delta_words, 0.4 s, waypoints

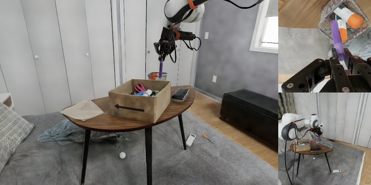R 122 112 941, -21 93 31, -92 -7 -39, 17. Camera 304, -1 31 95, 100 3 0

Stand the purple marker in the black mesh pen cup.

R left 2 down 40 away 4 tipaway 1 tipleft 1 close 17
